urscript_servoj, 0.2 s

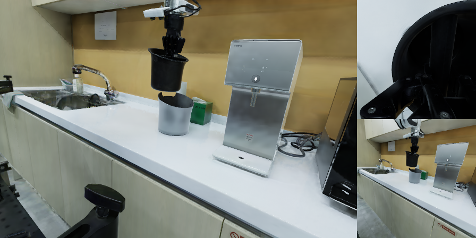R joints -4 15 -1 -86 7 109 13, 679 -30 318, 13 8 -99, 34 93 12, 28. Camera 64 -502 290, 80 53 -27, 57 -81 10
servoj([-0.0631, 0.2702, -0.0184, -1.5011, 0.1141, 1.8991, 0.2332])
rq_move(175)

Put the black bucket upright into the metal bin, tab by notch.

servoj([-0.0657, 0.3833, -0.0348, -1.3074, 0.0856, 1.8126, 0.2762])
rq_move(255)
